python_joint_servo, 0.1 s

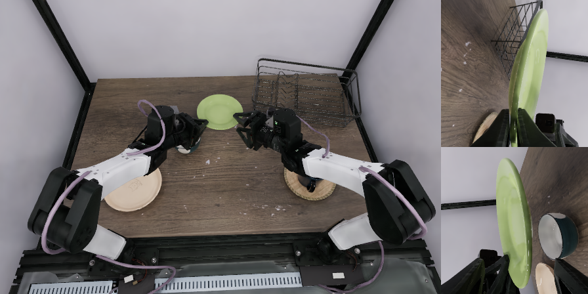R joints 29 83 42 23 -15 85, 361 -54 194, 68 67 -30, -21 -21 -95, 54. L joints -26 86 47 17 20 -84, 370 54 184, 62 -69 -36, 25 -25 93, 5. Camera -152 34 860, 54 -3 -84, -5 -100 1
right.servo_j([0.510, 1.452, 0.732, 0.404, -0.264, 1.492])
right.gripper.move(0.054)
left.servo_j([-0.454, 1.494, 0.812, 0.297, 0.356, -1.459])
left.gripper.move(0.005)

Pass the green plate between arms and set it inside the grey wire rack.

right.servo_j([0.518, 1.501, 0.750, 0.449, -0.248, 1.499])
right.gripper.move(0.046)
left.servo_j([-0.452, 1.477, 0.804, 0.320, 0.355, -1.451])
left.gripper.move(0.000)
